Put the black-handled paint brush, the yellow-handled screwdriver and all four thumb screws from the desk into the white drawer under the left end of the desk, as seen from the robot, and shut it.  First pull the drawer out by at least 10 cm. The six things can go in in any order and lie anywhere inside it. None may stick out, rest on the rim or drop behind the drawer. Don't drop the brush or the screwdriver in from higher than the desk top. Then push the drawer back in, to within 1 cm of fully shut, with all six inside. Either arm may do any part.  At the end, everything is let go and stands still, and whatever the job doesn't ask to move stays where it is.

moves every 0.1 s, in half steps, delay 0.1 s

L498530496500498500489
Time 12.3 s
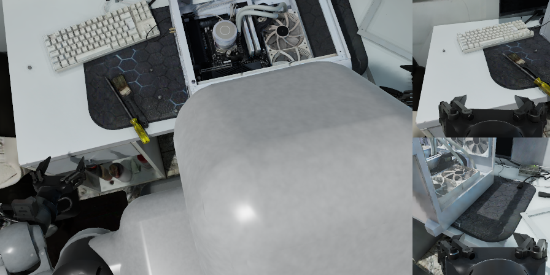C575 R627734358443558558572502570090e634683229 L409737300498560580600501501089e446690162

L494558494500496500489
L493598489494488498481
L493620489492484497487e498510506
L501628490490484495481e493516512
L503634486486484495487
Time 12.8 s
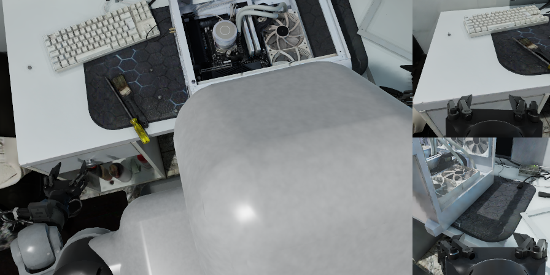C575 R627734358443558558572502570090e634683229 L407757299491562578599502510067e448693163

L503626490488482497491
L505624490490482497500
L507596492492488497500e497524518
L505572492494490500500e483512513
L502536498
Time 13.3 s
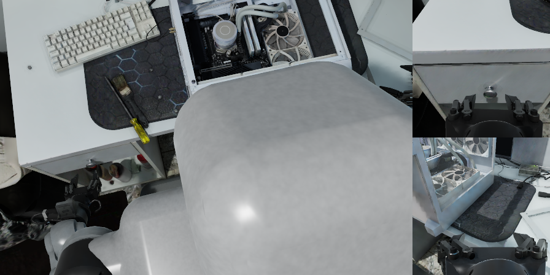C575 R627734358443558558572502570090e634683229 L407785296481569570597502524056e451700168

L506514498
hold
hold
hold
hold
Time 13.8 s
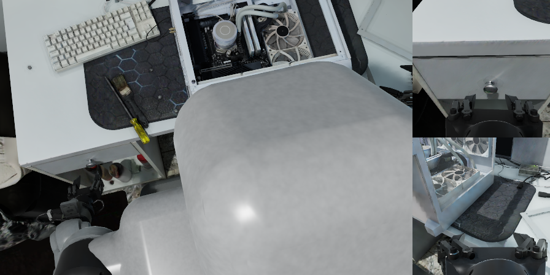C575 R627734358443558558572502570090e634683229 L408788296481569569597502525056e449701169

hold
hold
hold
hold
hold
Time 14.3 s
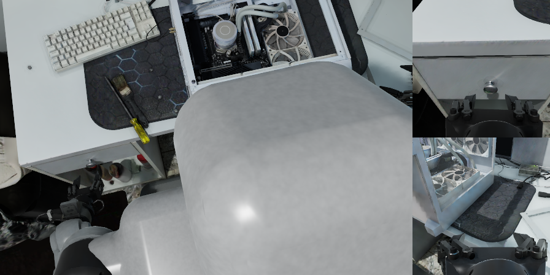C575 R627734358443558558572502570090e634683229 L408788296481569569597502525056e449701169

hold
hold
L497518518
L495538534
L493550546498500498492
L491554545498500498492e464538545
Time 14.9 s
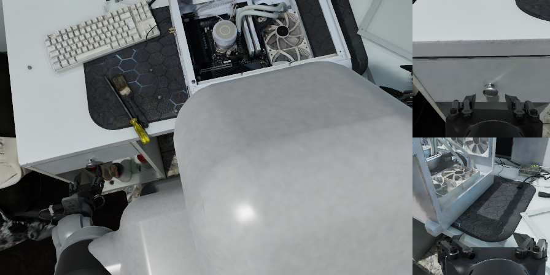C575 R627734358443558558572502570090e634683229 L407792300481569569597502525055e448704172

L491542537500500500494e465526535
L496534524
L501518512498502500460
L500506504500502500460
L500502500500500500463
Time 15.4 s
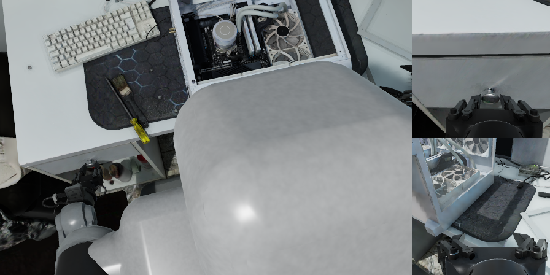C575 R627734358443558558572502570090e634683229 L405800307481569569597502525035e443710179

L502502500500500500468
L502502500500500500468
L502502500500500500468
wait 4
L506502478
L511502457
L520502419
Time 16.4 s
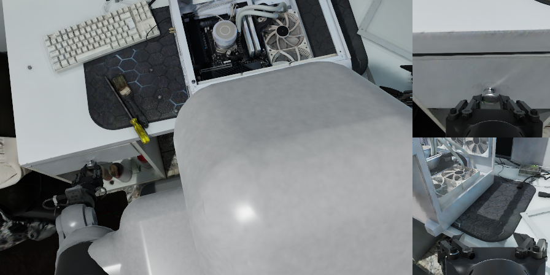C575 R627734358443558558572502570090e634683229 L406800305481569570597502525033e443708177

L526502398
L529502382
L529502380
L531502378e516414443
L531502378e512414449
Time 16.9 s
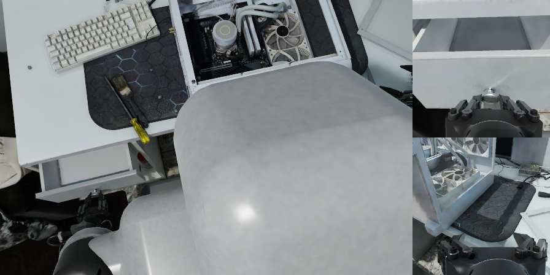C575 R627734358443558558572502570090e634683229 L412800280481569570597502525033e450692163

L531502380
L529502380
L529502382
L529502386e502430476
L523502411e487444483
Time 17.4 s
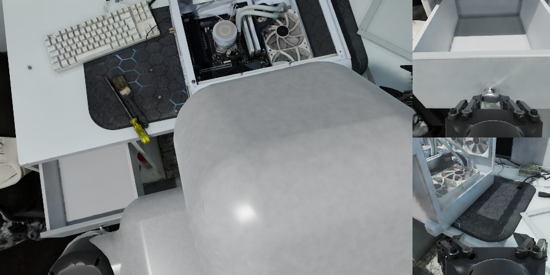C575 R627734358443558558572502570090e634683229 L419799251481569570597502525033e455674153

L517502435
L509502467498500500518
L503502484498500500518
L500502496498500500516
L500502498498500500505
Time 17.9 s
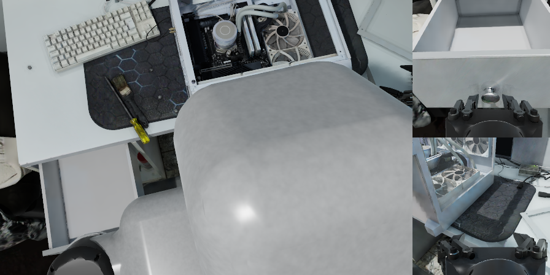C575 R627734358443558558572502570090e634683229 L422800241481569569597502524048e453667151

hold
hold
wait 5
L507474484500506500500
L512448471500514498500
L519426467500534500500
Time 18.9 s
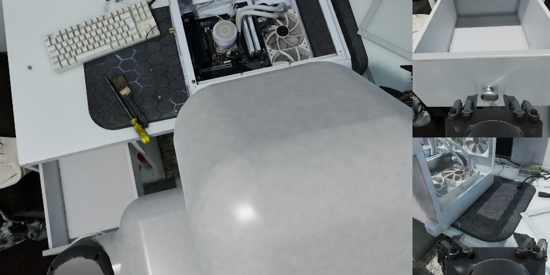C575 R627734358443558558572502570090e634683229 L423797238483570569598502522050e452663151

L522414474500550500500
L525420484500558500500
L524428496500560502500
L519438509500558502500
L519446517500558502500
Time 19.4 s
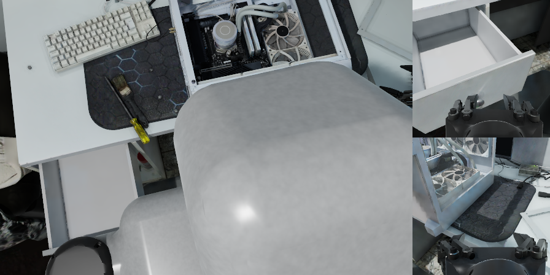C575 R627734358443558558572502570090e634683229 L429778234516571569597502476050e436642152

L516456529500558504500e450484518
L513462537502556504500e461502515
L508466557504556504500
L509470567504560506500
L510476579503564508500e416544544
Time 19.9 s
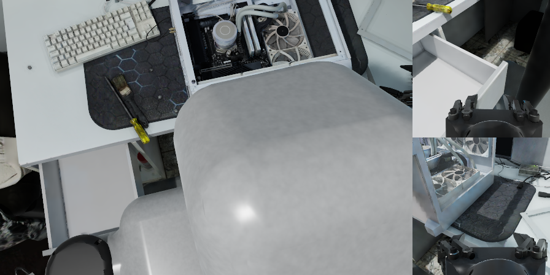C575 R627734358443558558572502570090e634683229 L433768242546572552572505431050e419639159

L509482587503564508500e412558555
L506482603505562508495
L508484603505562510495
L510484603507562511495
L512484603507564513500
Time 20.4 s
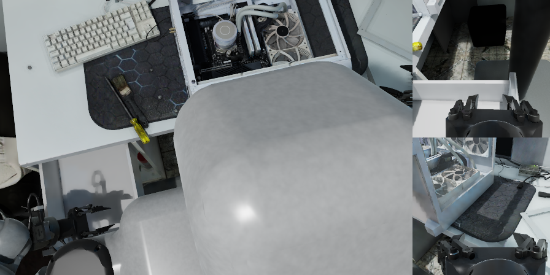C575 R627734358443558558572502570090e634683229 L436764264562575523523510403046e392649181

L514482603507562515500
L518478602507562515500
L521476600507560517500
L520476604511560517500
L526476608513560517500
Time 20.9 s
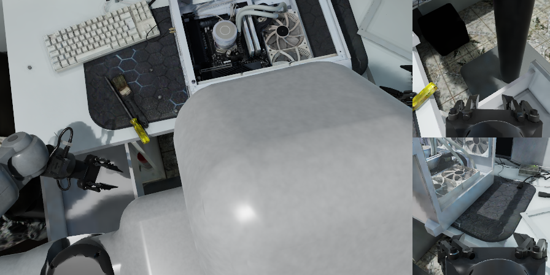C575 R627734358443558558572502570090e634683229 L441759290556583494466516407045e372646227

L530478613513560517500
L533484615515558517500
L533492617517554515500
L527500590513540511500
L519502568509528509500e542486583
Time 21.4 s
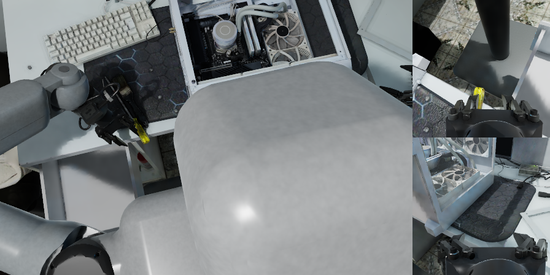C575 R627734358443558558572502570090e634683229 L449755317537591481423518438045e378638269

L508504533504514506500e523490544
L501502512
L496502502
hold
hold
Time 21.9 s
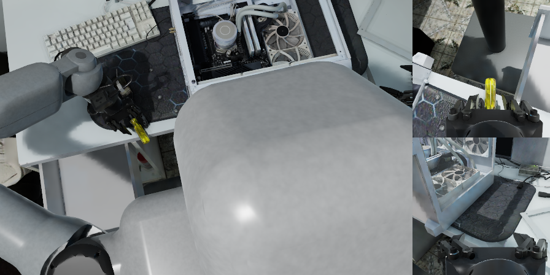C575 R627734358443558558572502570090e634683229 L451755323532593480418517446045e382637279

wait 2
L504520498
L510542495
L511544489
L509536489498502500500
L507526492
L507522492
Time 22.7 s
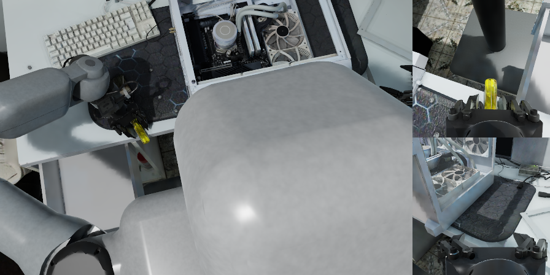C575 R627734358443558558572502570090e634683229 L453763322531593480417517447045e384640281

L502512496500498500460
L500504496500500500460
L498500498500500500468
L500500498498500498478
L500500498498500498478
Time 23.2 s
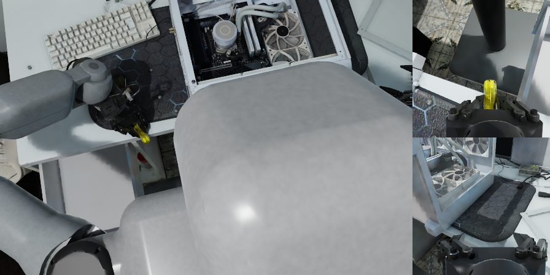C575 R627734358443558558572502570090e634683229 L454765322531593480417517447023e384641282

L498500498500500500478
L492474503
L483448509
L481434519
L483434517
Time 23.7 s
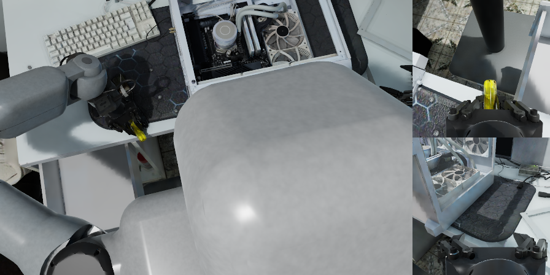C575 R627734358443558558572502570090e634683229 L451759323531593480417516447023e383639280

L491460511
L498486506
hold
hold
L473500488498492502490
L443502480496482506490
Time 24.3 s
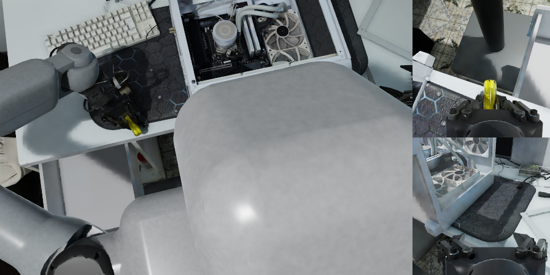C575 R627734358443558558572502570090e634683229 L449753324531593480417516446023e381635276

L413506457491468511490
L402508440489460513490
L420510416487456513490
L445510404485454513490
L487510387483454511490
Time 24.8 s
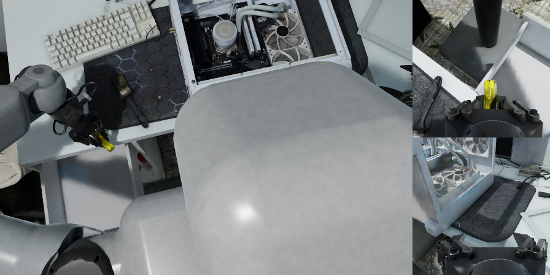C575 R627734358443558558572502570090e634683229 L428755310527594482439502421023e374636257

L509510378483452511490
L531520382483462509490
L540532393486470505490
L532558416488488501490
L521580433490502499490
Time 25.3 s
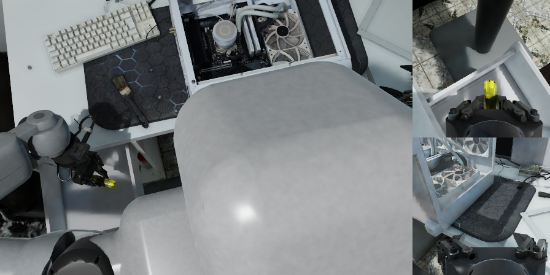C575 R627734358443558558572502570090e634683229 L431761283526594479470487406023e371641242

L505600460494510502490
L498612472494514500490
L495616482496512498490
L491616485498506500490
L493616487
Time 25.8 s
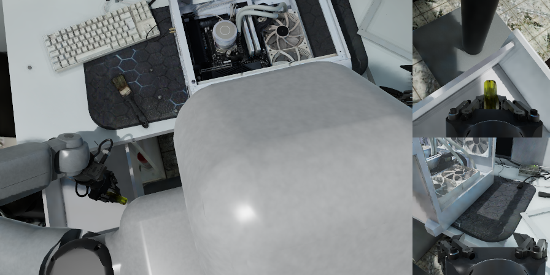C575 R627734358443558558572502570090e634683229 L433787275526593473462484409023e374648258

L497616492500500500490
L496594496e533546569
L494574498e535532567
L492542501500500502519
L492520495500500502519
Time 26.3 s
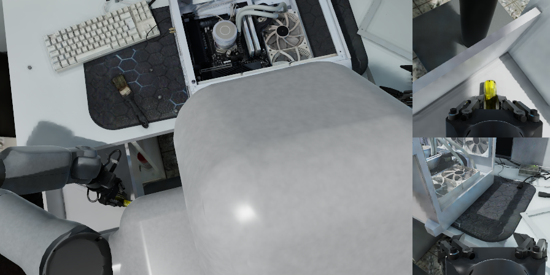C575 R627734358443558558572502570090e634683229 L433810274526593474462485409024e381660274

L498506498500500500517e510496521
L500502500500500500505e510494521
L496500504
hold
hold
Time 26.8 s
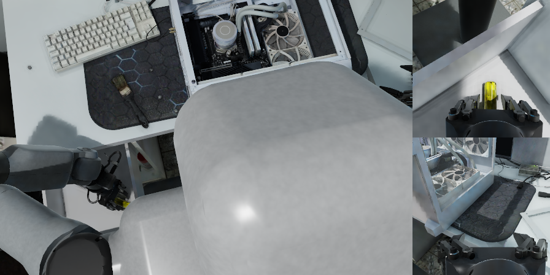C575 R627734358443558558572502570090e634683229 L433811273526593474462485409041e382660277

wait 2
L499468508500502498500
L499438514500504498500
L497408538502512496500
L496394552500518494500e492418495
L499392570504520494500e498418500
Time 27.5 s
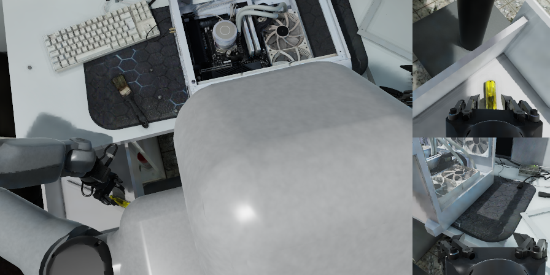C575 R627734358443558558572502570090e634683229 L432798278526592472457485411041e380650275

L503394570506524494500
L513396569506526494500
L519398570508526495500
L528400578511528493495
L532402585513528493495
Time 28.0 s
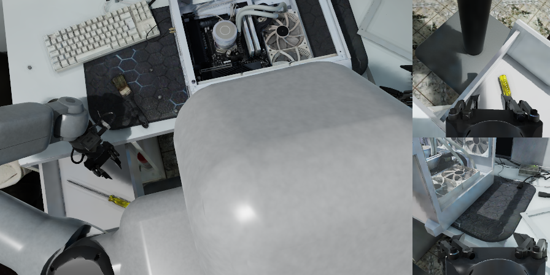C575 R627734358443558558572502570090e634683229 L434772295524592471438492422040e381633275

L530420601517526493493
L528436606517526493495
L521460620516522495494
L518476632518520497500e528506548
L514492633520518498500e528518548
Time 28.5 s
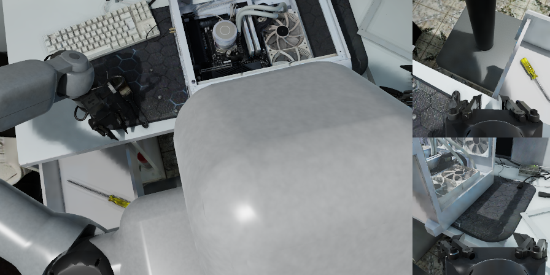C575 R627734358443558558572502570090e634683229 L441755322524595477421505439031e387625282

L514500631518516495500
L510504603514510497500
L504504579512504499500
L501504538
L501502514
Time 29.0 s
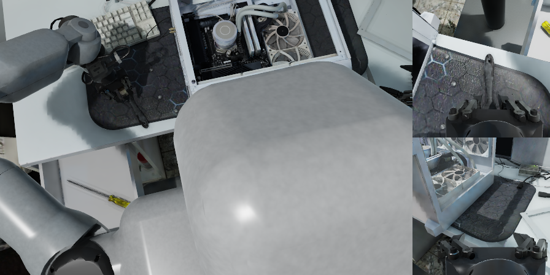C575 R627734358443558558572502570090e634683229 L444755347524596487415514449030e393628292

hold
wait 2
L504520498
L504540496500502500500
L505542492
L504534494
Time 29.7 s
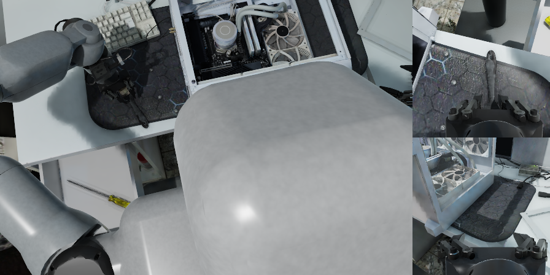C575 R627734358443558558572502570090e634683229 L445760347524596488415515450030e394631294

L502526496
L502522496
L498512498500500502470
L498506498500500500470
L498502500500500500481
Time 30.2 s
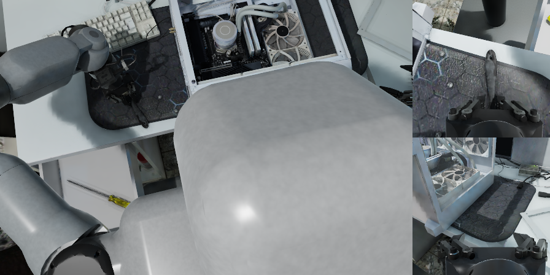C575 R627734358443558558572502570090e634683229 L446765347524596488415515450016e395634296

L496502500498500500488
L496502500498500500488
L496502500500498502488
L492474501
L486446505
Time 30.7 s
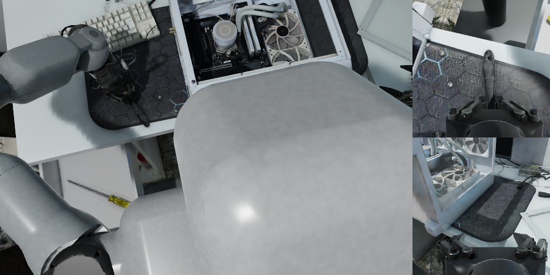C575 R627734358443558558572502570090e634683229 L445764347524596487415514449013e395633295

L485430511
L489432511
L495458508
L502484504
L502498496
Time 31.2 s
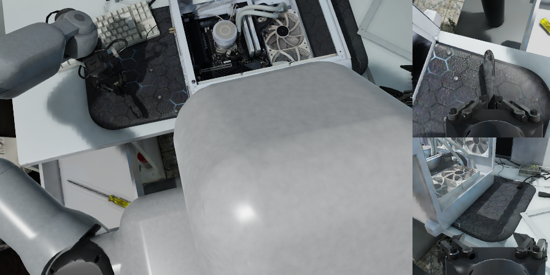C575 R627734358443558558572502570090e634683229 L442752349523597488415514449013e393626291

hold
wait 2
L488498469498494502490
L475498438496488506490
L462500399491480507490
L457500378491476509490
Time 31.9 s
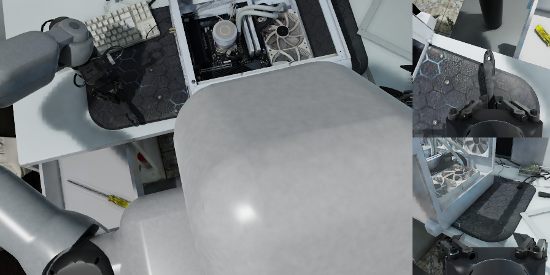C575 R627734358443558558572502570090e634683229 L438752341521597487418511443013e389625286

L460500365489474511490
L468500363489474511490
L478502362489472509490
L484506360489470509490e458520397
L492518363487470507490e463532403
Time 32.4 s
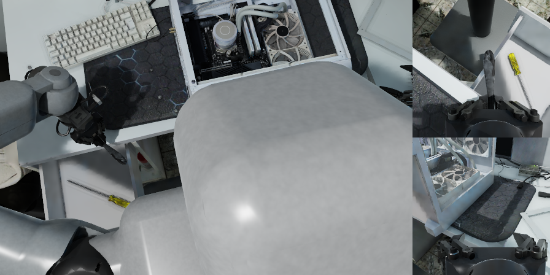C575 R627734358443558558572502570090e634683229 L428752308515598484436497424013e378624264

L498530369488468505490
L490560391490472505490
L485582409492476503490
L475604430494480500490
L466618445496482500490
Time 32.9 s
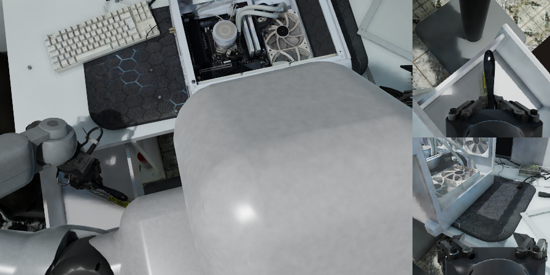C575 R627734358443558558572502570090e634683229 L425766281516597480456489411013e373633248

L461624453498484500490
L461624455500484500490
L465626457502486500490
L469626460504486500490
L480604468502490500490
